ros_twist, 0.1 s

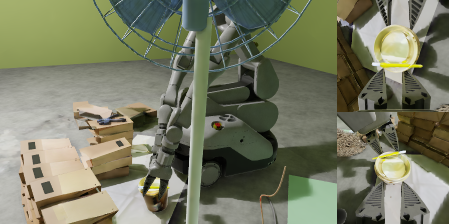R 455 197 124, 31 46 -83, 82 -57 -1, 62. L 530 331 123, 28 -11 -95, -89 36 -30, 62. Camera 862 1410 936, -33 -88 -34, -93 36 0

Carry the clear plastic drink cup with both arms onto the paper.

right_twist: {linear: {x: 0.009, y: -0.011, z: 0.001}, angular: {x: 0.03, y: 0.04, z: -0.09}}
right_gripper: {position: 0.062}
left_twist: {linear: {x: 0.000, y: 0.000, z: 0.000}, angular: {x: 0.00, y: 0.00, z: 0.00}}
left_gripper: {position: 0.063}
